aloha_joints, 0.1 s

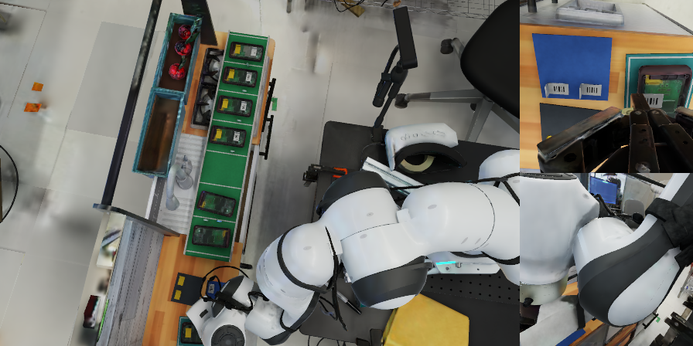R joints 17 58 13 -99 -51 161 63, 562 348 63, 19 3 -98, -13 99 0, 1. Camera 455 201 1291, 5 -24 -97, -98 -19 0
[0.293, 1.008, 0.221, -1.722, -0.890, 2.813, 1.101, 0.01]

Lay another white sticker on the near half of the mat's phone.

[0.309, 1.084, 0.258, -1.613, -0.843, 2.740, 1.057, 0.00]
